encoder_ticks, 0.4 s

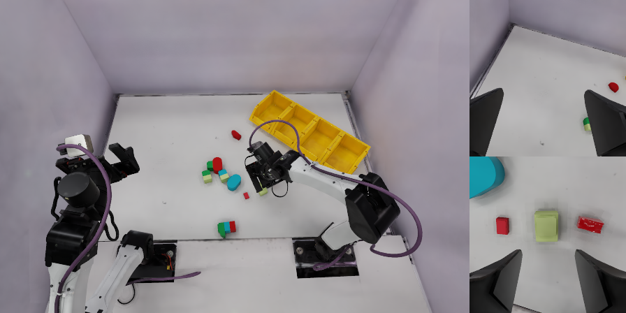R joints 40 85 54 -35 6 13, 236 -113 73, 37 18 -91, 44 -90 0, 60. L joints -11 27 62 -42 -20 -13, 190 323 367, 98 16 -13, 18 -97 18, 95. Camera -171 6 947, 51 -1 -86, -2 -100 0
2507,3015,2659,1650,2112,2201,60,1918,2356,2754,1568,1817,1905,95

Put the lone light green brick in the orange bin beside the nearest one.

2502,3090,2609,1780,2108,2191,60,1918,2356,2754,1568,1817,1905,95
